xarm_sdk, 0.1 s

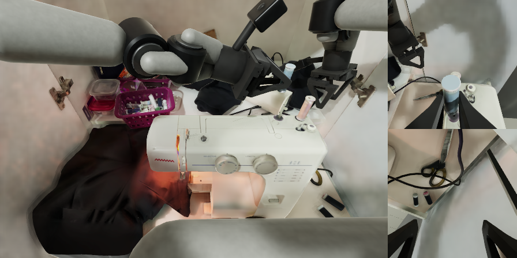R 490 -311 225, -25 -14 -96, 58 -82 -4, 70. L 367 -101 366, 3 -95 -31, -100 -4 3, 15. Base. Camera 62 61 558, 69 0 -72, -1 -100 -1
right.set_servo_cartesian([489.7, -311.5, 225.1, -177.8, 16.6, 35.9])
right.set_gripper_position(657)
left.set_servo_cartesian([367.4, -101.1, 366.1, 174.2, -71.7, -81.9])
left.set_gripper_position(143)
base.move(0.0, 0.0, 0.0)

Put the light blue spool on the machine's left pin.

right.set_servo_cartesian([489.8, -311.3, 224.8, -177.8, 16.5, 35.9])
right.set_gripper_position(660)
left.set_servo_cartesian([362.0, -108.1, 367.2, 177.3, -72.4, -86.3])
left.set_gripper_position(0)
